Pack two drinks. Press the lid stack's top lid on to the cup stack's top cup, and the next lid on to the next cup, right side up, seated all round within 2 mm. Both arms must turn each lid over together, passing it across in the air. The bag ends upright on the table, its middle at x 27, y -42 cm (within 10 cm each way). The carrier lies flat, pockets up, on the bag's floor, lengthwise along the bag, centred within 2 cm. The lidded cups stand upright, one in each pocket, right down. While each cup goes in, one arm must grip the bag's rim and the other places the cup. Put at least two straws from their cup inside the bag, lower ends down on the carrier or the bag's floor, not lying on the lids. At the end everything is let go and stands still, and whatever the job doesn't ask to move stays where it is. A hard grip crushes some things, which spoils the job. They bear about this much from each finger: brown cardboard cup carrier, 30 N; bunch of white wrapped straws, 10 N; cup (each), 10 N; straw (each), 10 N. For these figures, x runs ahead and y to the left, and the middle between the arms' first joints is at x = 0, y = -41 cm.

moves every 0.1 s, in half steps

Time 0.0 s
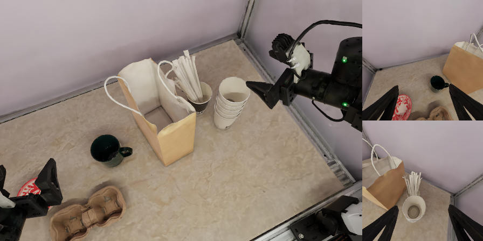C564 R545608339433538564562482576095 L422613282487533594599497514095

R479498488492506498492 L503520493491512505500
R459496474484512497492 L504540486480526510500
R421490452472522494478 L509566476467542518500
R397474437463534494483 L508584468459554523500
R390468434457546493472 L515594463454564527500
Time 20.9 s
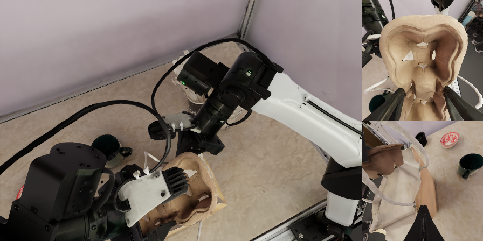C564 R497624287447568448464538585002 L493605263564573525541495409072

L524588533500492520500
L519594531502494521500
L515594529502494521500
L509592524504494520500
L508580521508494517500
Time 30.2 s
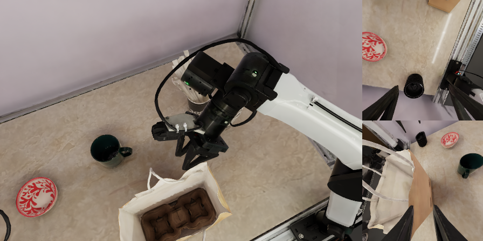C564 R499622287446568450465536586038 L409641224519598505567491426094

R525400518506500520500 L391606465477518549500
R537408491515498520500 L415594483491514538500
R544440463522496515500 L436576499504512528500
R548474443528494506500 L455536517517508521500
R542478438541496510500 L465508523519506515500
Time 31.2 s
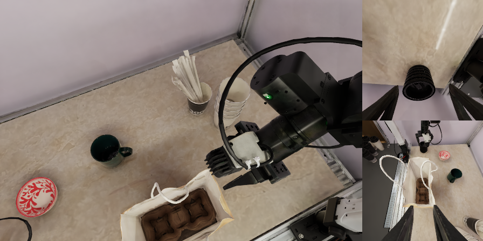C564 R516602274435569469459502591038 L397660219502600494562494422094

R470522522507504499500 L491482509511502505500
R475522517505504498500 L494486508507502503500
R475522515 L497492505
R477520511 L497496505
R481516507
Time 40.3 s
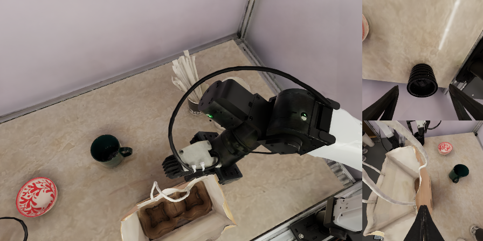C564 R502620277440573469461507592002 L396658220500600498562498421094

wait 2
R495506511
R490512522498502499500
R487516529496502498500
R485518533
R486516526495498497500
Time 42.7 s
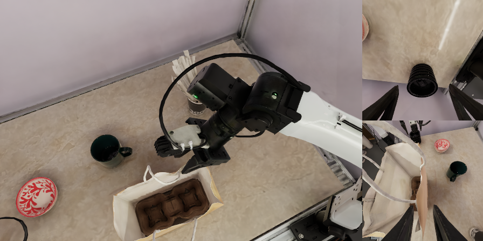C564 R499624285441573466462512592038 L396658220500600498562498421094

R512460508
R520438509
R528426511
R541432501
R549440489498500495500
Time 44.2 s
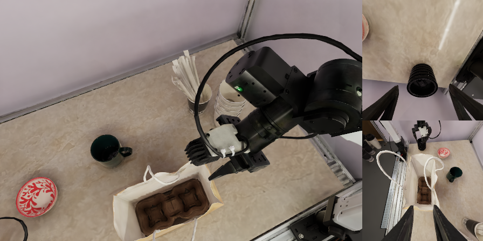C564 R511606278438571467458505591038 L396658220500600498562498421094

R513488486510506507500
R509490489508506506500
R505496494507506503500
R503498499504506502500
R501500503504506500500
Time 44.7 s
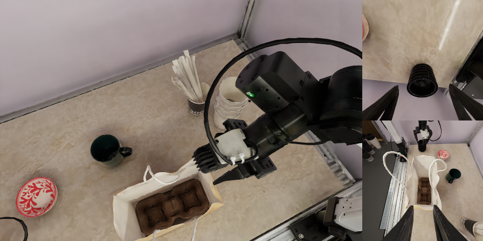C564 R512605276436570469458502591038 L396658220500600498562498421094

R501500503504506500500
R501500503504506500500 L495514497500498500500
R502500501503506499500 L488528497
L488528497
L486536496500498500500
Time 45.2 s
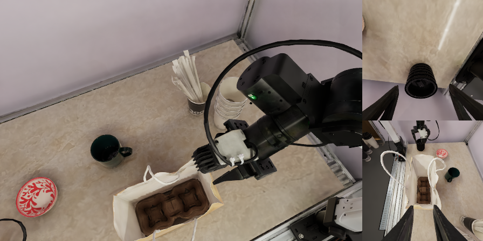C564 R512605277436571472460501592038 L395660219500600497563497423094

L485536500
L485538500502500501500
L487536500
L490526502
L492524503
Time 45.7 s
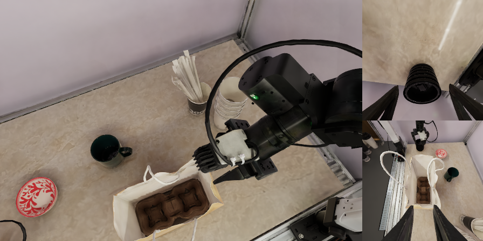C564 R513605277435571472461500592038 L393664219500600497565498424094

L493526501
L493530497
L493530497
L494524499
L495518502
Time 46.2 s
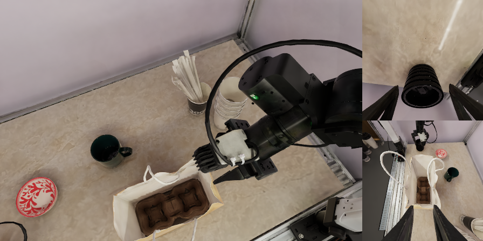C564 R513605277435571472461500592038 L392667218500600497565498424094

L497514501
L498512499
L500512500
L501512498
L500510500
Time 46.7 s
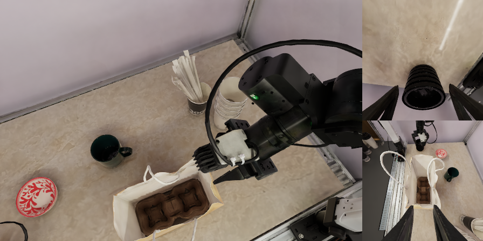C564 R513605277435571472461500592038 L392668218500600498564498423094

L500506500
hold
hold
hold
hold
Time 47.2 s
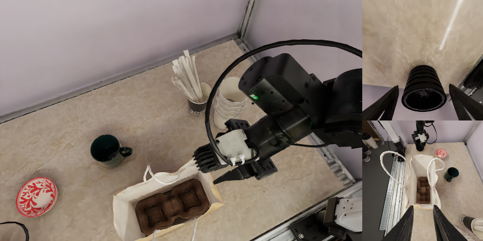C564 R513605277435571472461500592038 L392669218500600498563498423094

hold
hold
L491500491
L482500487
L484500488
L484500488
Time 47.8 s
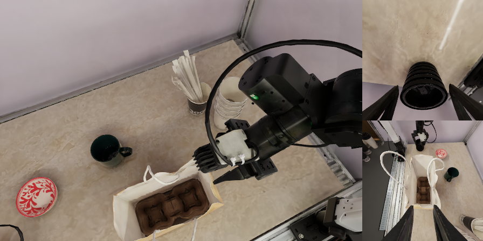C564 R513605277435571472461500592038 L390669217500600498565498424094

L484500491
L484500488
L488500492
L490500493
L487500494
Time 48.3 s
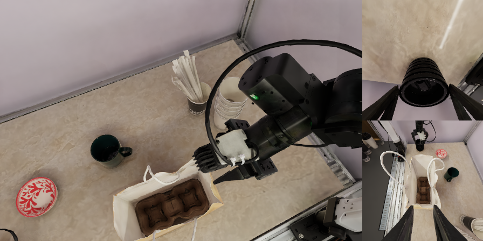C564 R513605277435571472461500592038 L387669214500600498564499423094

L484500491
L486500491
L491500496
L496498500
L497498503502502501495
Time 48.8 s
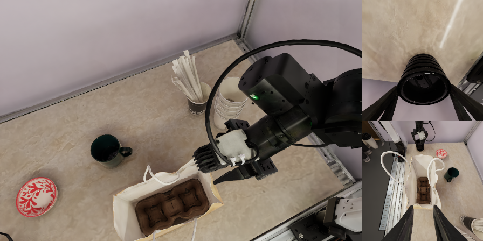C564 R513605277435571472461500592038 L385669213500600498564498423094

L498498504500500500495
L498498504500500500494
L499498502500500500494
L499498502500500500495
L499498502500500500495
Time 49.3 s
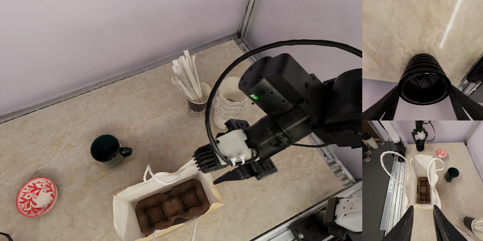C564 R513605277435571472461501592038 L385669213500600498564498423090

L499498502500500500507
hold
hold
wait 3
R495498511487508505500 L499474502
R493498521474516508500 L499450502
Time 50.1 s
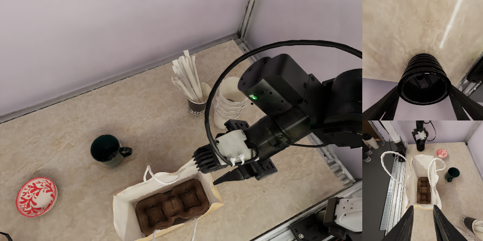C564 R512605276436571470461503592038 L384668214500600498564499423090

R486496535459528512540 L521422525509500489500
R483486547450538519540 L546410543515502476500
R479468550444544525540 L583412573526504457500
R481454546443544529519 L611420598533504443500
R479444545444544531513 L629426612538502432500
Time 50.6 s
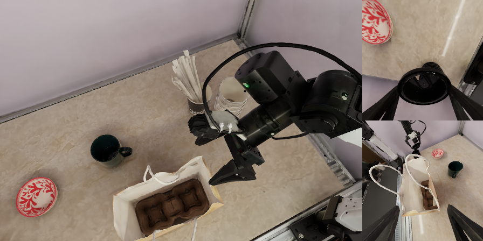C564 R510610284427559465481532593092 L391652227513598513561503421090

R476446548444544531500 L634422619540502428500
R477450549442544530500 L635418622541500426500
R476448553442544530500 L636412626542500429500
R477444555444546531500 L638410625540500428500
R479440556444546531500 L635408628539502430500
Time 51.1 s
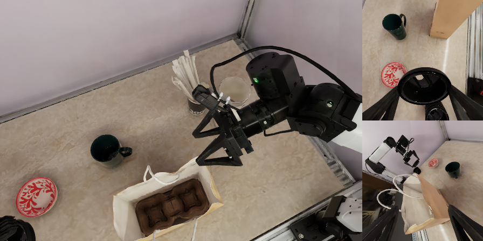C564 R506611291413539469501563578094 L413639249548581532558498419090

R480438557446546532500 L633404632539502434500
R483436560446546532500 L630402635538504436500
R484436563446548532500 L630400633537506440500
R485436566446550532500 L630396633537506440500
R485436570446552530500 L629396632536508442500
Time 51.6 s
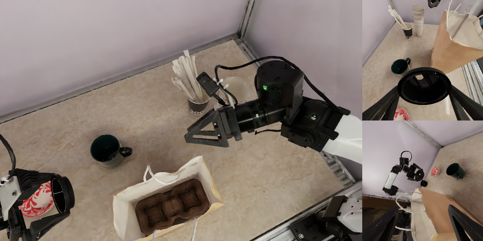C564 R502610299405522480510587548094 L436627271572555542554494416090

R489436572446554530500 L629392630535510443500
R488436574446556530500 L629388632536512446500
R490444575445556530500 L628384629536512446500
R473448573445554528500 L627380625538512447500
R453452569448552527500 L626376619538512447500
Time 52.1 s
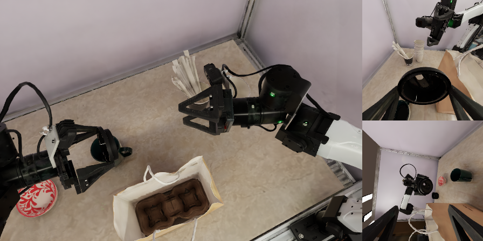C564 R498607308401510501511598514094 L460616296586527544547491412090

R433462555461540522500 L605382597537512453500
R422462550476534520500 L586390577534510460500
R449444543491526520500 L550410539528506473500
R477432536501522522500 L526424514522504481500
R500432529504518520500 L512442497518502490500
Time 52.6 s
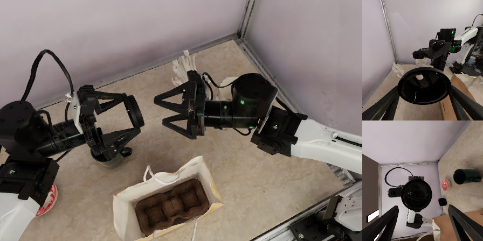C564 R487611312401511511511599496094 L472607309590507542543492410090

R504434526507516519500 L510454493514502493500
R503436521507512519500 L510462493513502495500
R504436520507512519500 L510464493513502495500
R503442517508510517500 L510468493512502497500
R504458511506508511500 L507474494510502498500
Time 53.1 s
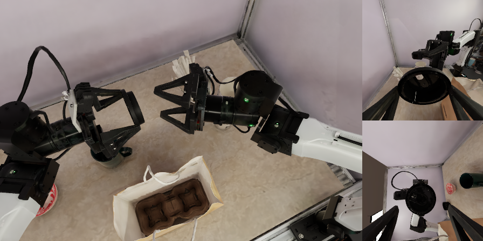C564 R487605314401505516505600497094 L473604309591503542542494409090

R504476506504504506500 L504482495507500499500
R504490502 L502490496
R505496498 L499496497
R503498497
R503498497
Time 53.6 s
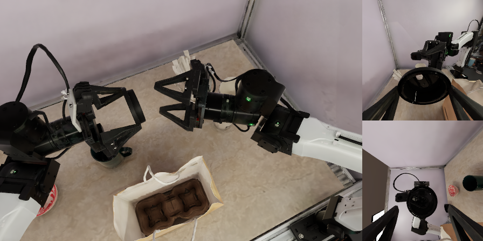C564 R487603315402503517502600498094 L474602309591501541541497409090

R503498497
R503498497
R503498497
hold
R501506498
R500508500
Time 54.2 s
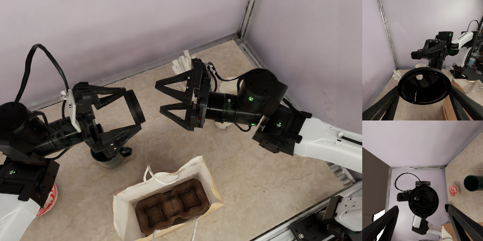C564 R487601315402502517502600499094 L474601308591501541541497409090

R500508500
R498508499 L499506502
R498508499 L499506502
R498508499 L499506502
R499508502 L499506502
R499506502 L499504502
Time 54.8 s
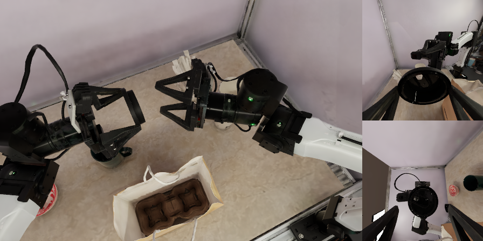C564 R487602314402502517502600499094 L474602308591501541541496409090

R500506500
R498506499
R498504499
R500504500
R484502497
R468502494
R467502496
